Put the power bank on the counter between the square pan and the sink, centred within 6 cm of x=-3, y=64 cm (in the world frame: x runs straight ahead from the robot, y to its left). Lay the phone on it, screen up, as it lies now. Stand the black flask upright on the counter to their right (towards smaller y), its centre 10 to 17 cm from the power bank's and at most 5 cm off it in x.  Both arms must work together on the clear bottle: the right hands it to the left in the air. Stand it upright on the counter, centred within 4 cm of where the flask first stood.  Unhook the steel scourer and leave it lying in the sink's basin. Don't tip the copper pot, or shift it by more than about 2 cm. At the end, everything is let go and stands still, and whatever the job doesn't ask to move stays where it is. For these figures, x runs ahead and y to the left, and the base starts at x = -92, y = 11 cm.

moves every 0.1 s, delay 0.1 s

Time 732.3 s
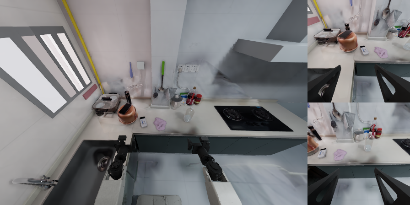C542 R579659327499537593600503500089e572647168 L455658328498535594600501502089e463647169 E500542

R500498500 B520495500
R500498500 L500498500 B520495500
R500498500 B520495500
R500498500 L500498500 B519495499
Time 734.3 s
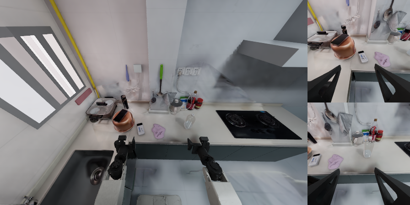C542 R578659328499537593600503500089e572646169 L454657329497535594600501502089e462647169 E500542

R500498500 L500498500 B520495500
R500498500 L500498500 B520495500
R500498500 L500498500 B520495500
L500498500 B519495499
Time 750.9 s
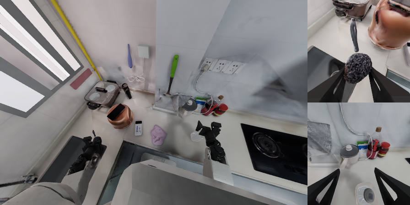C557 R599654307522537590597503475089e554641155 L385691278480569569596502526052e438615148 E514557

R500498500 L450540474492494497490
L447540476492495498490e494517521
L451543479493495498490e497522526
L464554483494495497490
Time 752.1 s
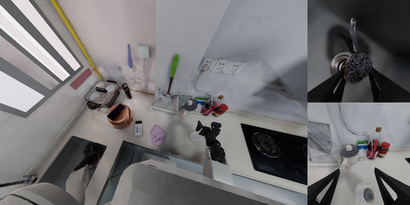C557 R599654307522537590597503475089e554641155 L354757257481587545593501538052e426636181 E514557

L495527502499500499490
R500498500 L500518504
R500498500 L500516500
L501508500499500499538
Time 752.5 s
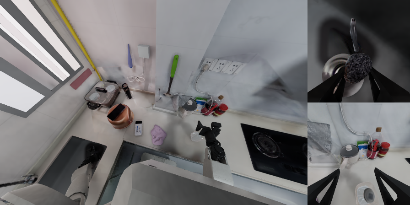C557 R599654307522537590597503475089e554641155 L352769259481588544592501538052e423640194 E514557

R500498500 L501502500499500499538
L501498501500501500533
L501498500500501500513
L501498499
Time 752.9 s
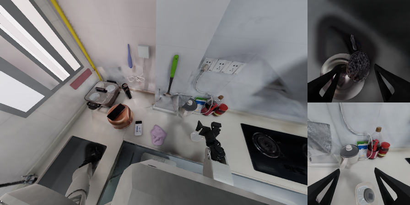C557 R599654307522537590597503475089e554641155 L351770258481588543592501538087e423640196 E514557

L501498499
L501499499
L500499498
R500498500 L501489500
L502480502501500500500
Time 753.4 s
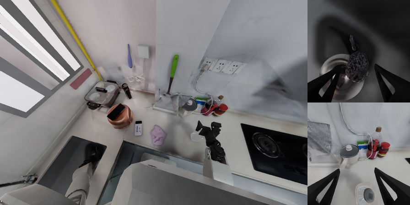C557 R599654307522537590597503475089e554641155 L352769259482588544593500538088e423640194 E514557

L504463503502500501500
R500498500 L505453500502499501500
L509440499503500501500
R500498500 L510434499503501501500
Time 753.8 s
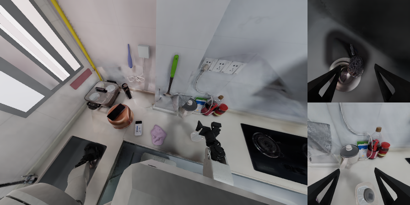C557 R599654307522537590597503475089e554641155 L353751263481586547593501536088e426635180 E514557

R500498500 L511428501504502502500
R500498500 L511428502504503502500
R500498500 L513429502504504502500
L513430502503505501500e517481469
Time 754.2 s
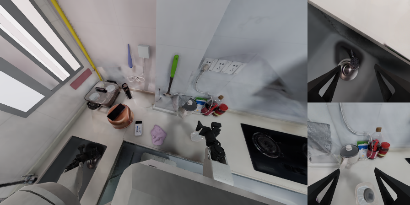C557 R599654307522537590597503475089e554641155 L357727265481583552594501533088e430628166 E514557

L514429502504506501500e519483473
L515431502504505502500
R500498500 L519440504504506500500
L513446501503505500500
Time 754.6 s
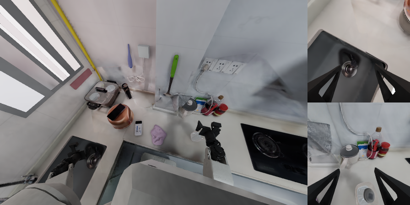C557 R599654307522537590597503475089e554641155 L363699268484580558597501525088e435621155 E514557

L504462498501503501500e514495493
L504474498e518503499
L506490501
L508497503
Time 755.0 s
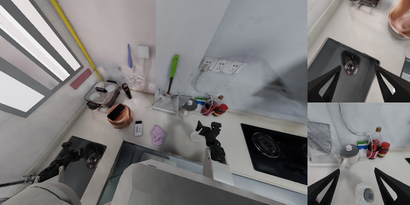C557 R599654307522537590597503475089e554641155 L365686267486579559598502521088e438619151 E514557

hold
R500498500
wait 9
L503501503e500499501
L511506509501501500500e501501502
R500498501 L524513518e502504505
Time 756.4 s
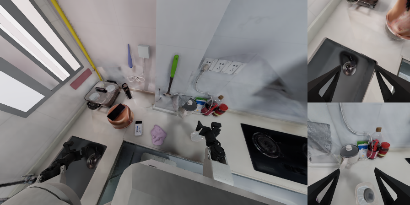C557 R599654307522537590597503475089e554641155 L366687267486579559598502521088e439620152 E514557

L539520528501502499500e504507508
L551522536e504509511
L559521541501503500500e504511513
L568520543502504500500e505511514
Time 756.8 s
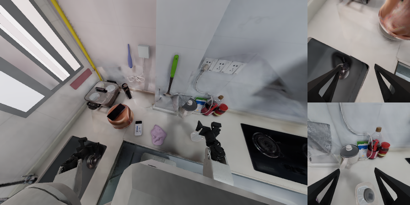C557 R599654307522537590597503475089e554641155 L385697279488579560598500519088e441623155 E514557

L575519542502504500500e506512514
L580515540502504500500e506511514
R500498500 L583509538502504500500e506511515
R500498500 L583503534502503500500e506510514
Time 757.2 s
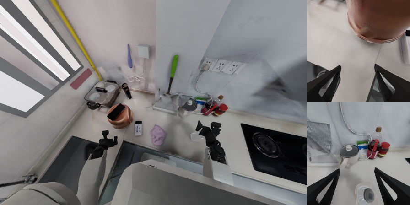C557 R599654307522537590597503475089e554641155 L418706293491579561599500514088e444627160 E514557

R499498500 L581499528502503500500e506509513
L578496522502504500500e505508512
L569493516502503501500e504506510
L558491512502502501500e503505509
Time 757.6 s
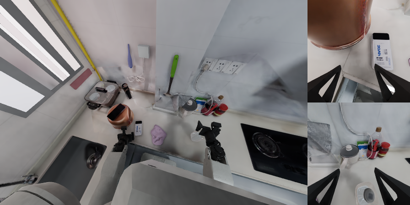C557 R599654307522537590597503475089e554641155 L450707301494578562600500510088e446631164 E514557

L547490509502502501500e502504508
L535491506e502502506
L519492504502501501500e500501503
L507494503e499499501
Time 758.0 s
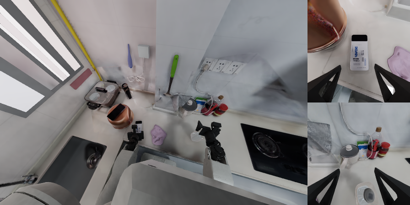C557 R599654307522537590597503475089e554641155 L465705303495577563600500508088e447633166 E514557

L499496502
L498497501
L499497501
L499497501
L499497501
L500498500
L500498500
L500498500
L500498500
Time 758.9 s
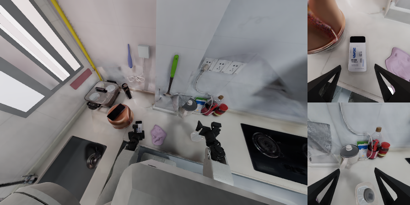C557 R599654307522537590597503475089e554641155 L465705304495577564600500507088e447634167 E514557

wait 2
L500498500
L500498500
hold
L499504505
L499509510
L498517518
R501498500 L497520524e493512526
L498520524e492512527
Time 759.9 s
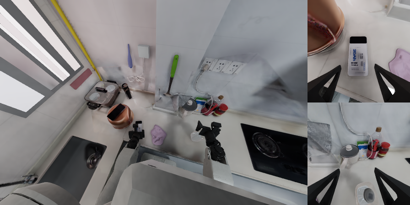C557 R599654307522537590597503475089e554641155 L465710308494577564600501508088e447636171 E514557

L497518521500502500500
L499516517
L501515515
L501511512
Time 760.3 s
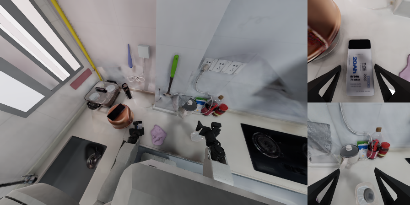C557 R599654307522537590597503475089e554641155 L463717315495577564600501507088e444640179 E514557

L502507510
L502503505500500500460
L502501502500500500460
L501499500500500500460
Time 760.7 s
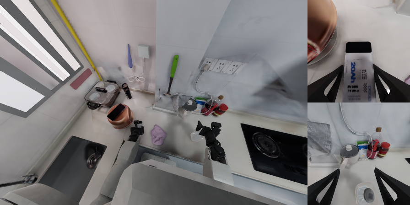C557 R599654307522537590597503475089e554641155 L463720318495577564600501507072e445642183 E514557

L501500499500500500460
L501500499500500500460
L500499499500500500460
L500492499
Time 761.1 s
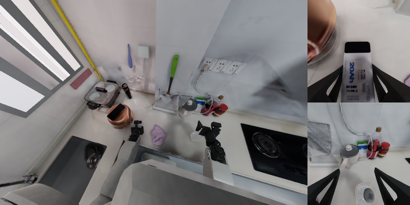C557 R599654307522537590597503475089e554641155 L463720318495577564600501507069e445642183 E514557

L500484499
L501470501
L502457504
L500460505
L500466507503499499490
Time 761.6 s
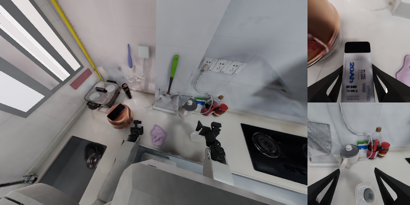C557 R599654307522537590597503475089e554641155 L463710317495578563600501506069e444640180 E514557

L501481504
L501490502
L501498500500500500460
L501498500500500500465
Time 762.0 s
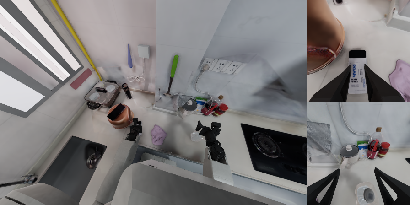C557 R599654307522537590597503475089e554641155 L464705319495576565600501507027e444640180 E514557

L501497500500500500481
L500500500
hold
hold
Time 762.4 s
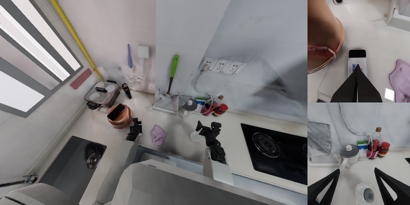C557 R599654307522537590597503475089e554641155 L464706318495577564600501507000e445640180 E514557

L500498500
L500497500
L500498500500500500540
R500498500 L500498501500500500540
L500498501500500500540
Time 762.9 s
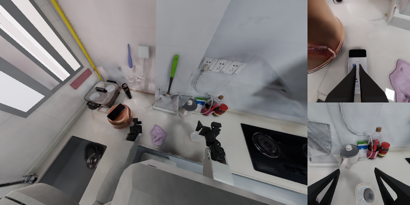C557 R599654307522537590597503475089e554641155 L464706318495577564600501507018e445640180 E514557

L500498500500500500540
L501498500500500500540
L500498500500500500535
L500498500500500500518
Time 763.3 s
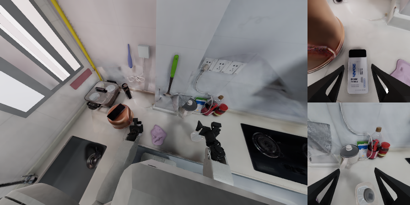C557 R599654307522537590597503475089e554641155 L464706318495577564600501507077e445640180 E514557

L500498500500500500507
hold
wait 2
L500505497
L500512495
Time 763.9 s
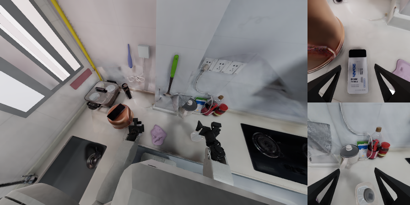C557 R599654307522537590597503475089e554641155 L463706318495576565600501507088e445640180 E514557

L500519493
L502522493
L501519496
R499498500 L500516499
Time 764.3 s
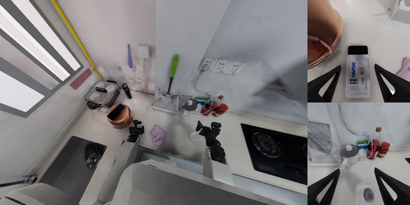C557 R599654307522537590597503475089e554641155 L463713316494576564600501508088e445640180 E514557

L500512501
L502509504
L502507504
L501507504
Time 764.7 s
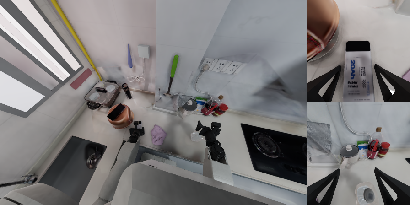C557 R599654307522537590597503475089e554641155 L463720316494577564600501508088e445641181 E514557

R500498500 L500504503500500500460
L500500502500500500460
L501498501501500500460
L500498501501500500460
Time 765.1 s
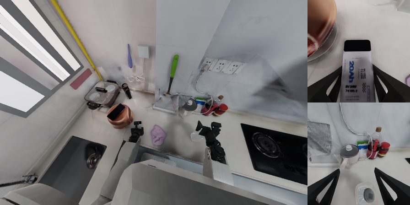C557 R599654307522537590597503475089e554641155 L463721316494577564600501508070e445641182 E514557

L500497501501500500460
L500497502501500500460
L500489501
L500482501
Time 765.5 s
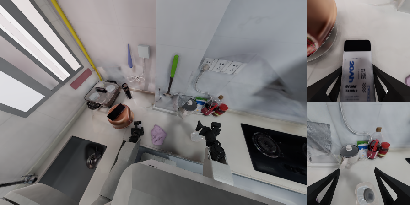C557 R599654307522537590597503475089e554641155 L463721316494577564600501508070e445641182 E514557

L500468502
R500498500 L500459503
L500461505
L499469505
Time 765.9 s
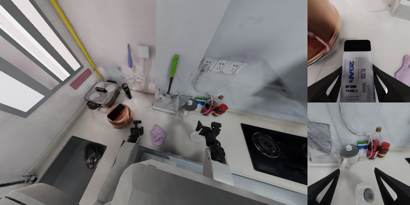C557 R599654307522537590597503475089e554641155 L464710316495577564600501507070e445640179 E514557

L500484502
L500491502
R500498500 L499494502
R500498500 L499494502
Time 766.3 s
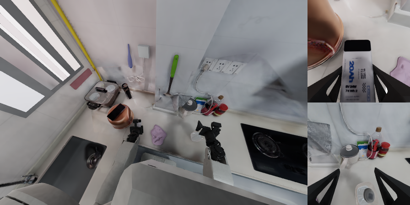C557 R599654307522537590597503475089e554641155 L464708316495577564600501507070e445639178 E514557

L499494502
L500494503
L500495502
L500496501
L500497501
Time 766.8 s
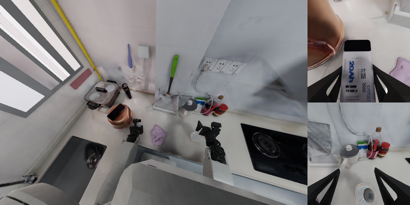C557 R599654307522537590597503475089e554641155 L464707316495577564600501507070e445639178 E514557

L500498501
hold
L500498501
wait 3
L498496491500502500490
L496494483500504500490
L492489467499508500490
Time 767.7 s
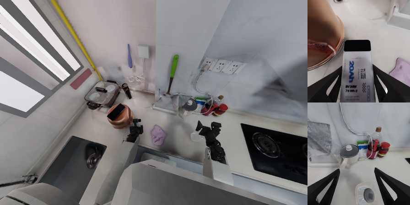C557 R599654307522537590597503475089e554641155 L464705315497576565600499506070e442637175 E514557

L485489453498511501490
L473487442499513501490
L462486439499514501490
L447488442499513502490e437438462
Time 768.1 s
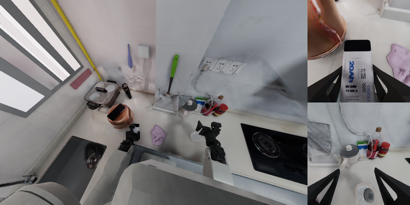C557 R599654307522537590597503475089e554641155 L457701298505576564600500492070e428626164 E514557

L437488446499512501490e439434466
R500498500 L425491454499510501490e448439472
L415496460499509501490e491459467
L410499473499506501490e511479476
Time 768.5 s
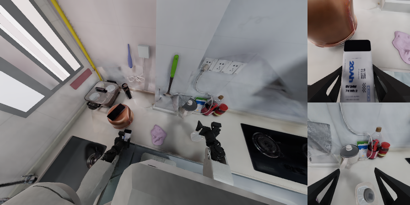C557 R599654307522537590597503475089e554641155 L436698286515576564598499479070e416612155 E514557

L412503484498501502490e512493488
L427506496
L441505509
L439502524e486517527
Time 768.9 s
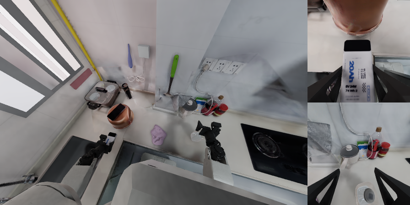C557 R599654307522537590597503475089e554641155 L405700283515578561598499478070e415611154 E514557

L431501531e489523533
L440505540
R500498500 L451510543
L456509552e479524555
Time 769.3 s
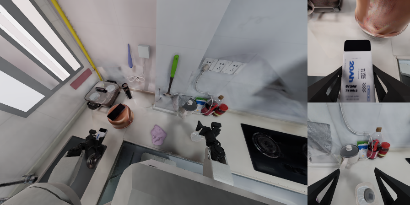C557 R599654307522537590597503475089e554641155 L383703293513578562598501479070e409617166 E514557

L457505559e483524560
L469516554e489523558
L478528545e490518555
L487530527
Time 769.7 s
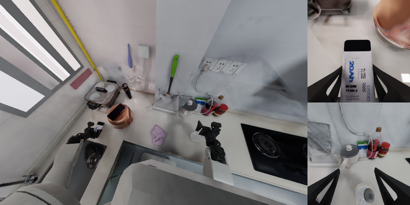C557 R599654307522537590597503475089e554641155 L370710311513577562598502478070e404625184 E514557

L493527511
R500498500 L496517503
L496513498
L496503500
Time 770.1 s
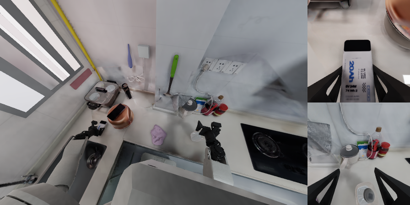C557 R599654307522537590597503475089e554641155 L368720316513577562597501478070e404630195 E514557

R500498500 L497499501
L498498500
R501498500 L498498499
L498498499
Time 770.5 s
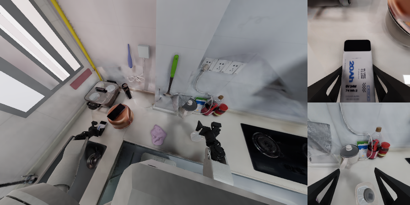C557 R599654307522537590597503475089e554641155 L368721316513577562597501478070e404630195 E514557

L498498499
L498498499
L498498499
L499498499
L499498499
R500498500
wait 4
L500498501501501500521
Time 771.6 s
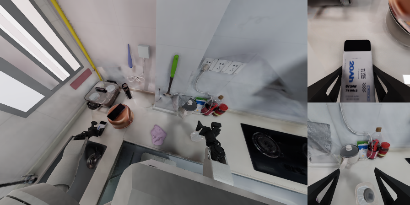C557 R599654307522537590597503475089e554641155 L367721316513577562598501478070e403630195 E514557

L500498500500501500521
R500498500 L500498500500500500519
L502501498
L503503497
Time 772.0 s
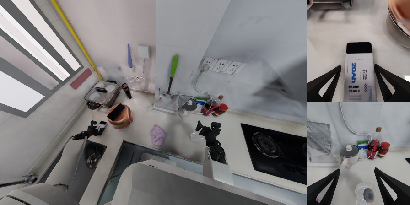C557 R599654307522537590597503475089e554641155 L366720317513576563597502477088e403630195 E514557

L501501498
hold
L501492499
L501484499
L501467499
L498456496
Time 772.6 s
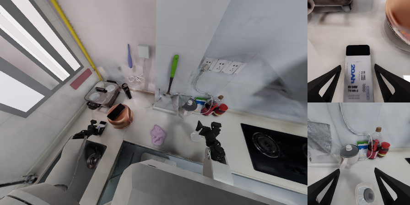C557 R599654307522537590597503475089e554641155 L367716318513577563597501478088e402629194 E514557

L500444494500501500500
L504438494501502500500
L508434497502504500500
L511435498502504499500
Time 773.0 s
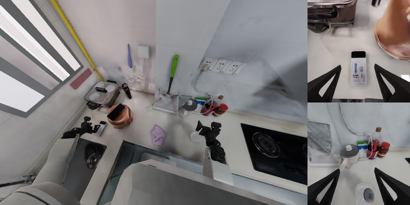C557 R599654307522537590597503475089e554641155 L367694317514576564597501477088e399623186 E514557

L517437500502505499500e499489485
L520437502503506499500e503494488
L530442506504508499500
L542449507504510499500
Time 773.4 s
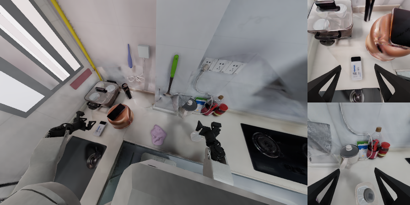C557 R599654307522537590597503475089e554641155 L373669318519573565595501470088e398619180 E514557

L554464507503512499500e506502499
L558473509503512499500e509508504
L561485515503511499500
L563493516503511498500
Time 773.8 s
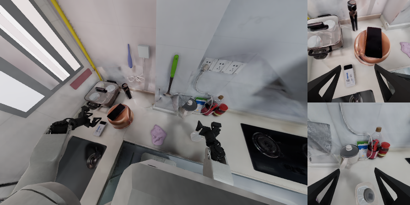C557 R599654307522537590597503475089e554641155 L394656321531570564590501456088e399620180 E514557

L547503519502508499500
L532510524502505500500
L516511522e508514521
L507508517e508512516
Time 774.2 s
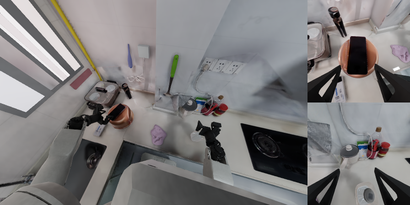C557 R599654307522537590597503475089e554641155 L414661329539569561584500446088e401624186 E514557

L503501509
L501499503
hold
hold
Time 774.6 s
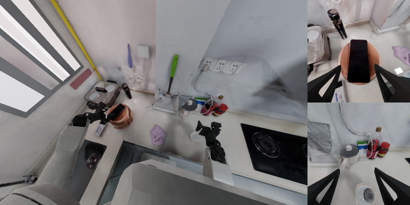C557 R599654307522537590597503475089e554641155 L414661332539568562584501446088e402627190 E514557

hold
hold
R499498500
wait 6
L503504504
L506509508
L511516514500501500500
L513516519500502500500
L511514519
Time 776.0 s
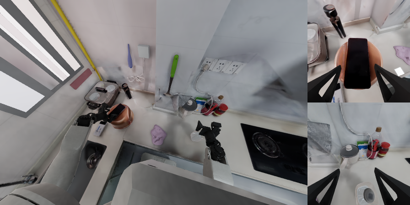C557 R599654307522537590597503475089e554641155 L418669335540568561584500446088e403629193 E514557

L507510517
L504506513
L503505510
L502501506501500500460
